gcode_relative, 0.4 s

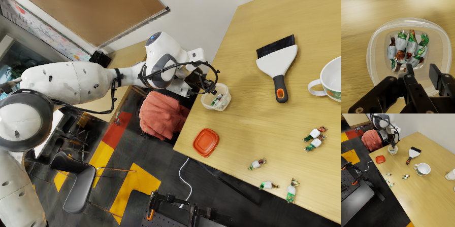R 669 -65 77, 1 -1 -100, 45 89 0, 29. Camera 239 -514 631, 37 72 -59, 26 -69 -67

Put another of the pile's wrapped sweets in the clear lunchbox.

G91 G1 X-34.1 Y-24.1 Z27.1 A0.1 B-0.2 C-4.9 S45.8
